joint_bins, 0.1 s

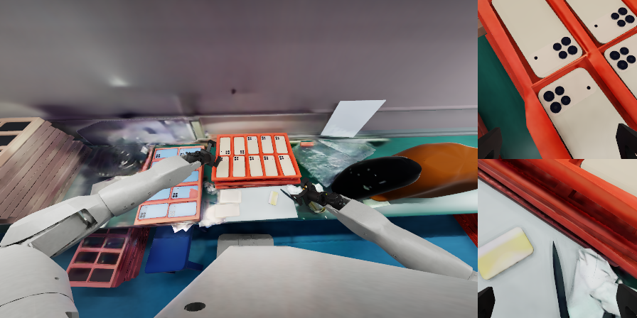R joints 15 -61 29 105 -39 -19 8, 398 -286 147, 49 43 -75, 63 -77 -3, 89. L joints 35 56 -68 -97 68 28 -12, 589 209 221, 56 -33 -76, -49 -87 2, 85. Torso joints -121. Base. Head 0 60. Camera 161 58 929, 51 0 -86, 0 -100 0

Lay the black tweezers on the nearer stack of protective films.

123 129 134 119 138 137 139 253 127 135 126 124 123 124 135 240 128 128 128 128 128 128
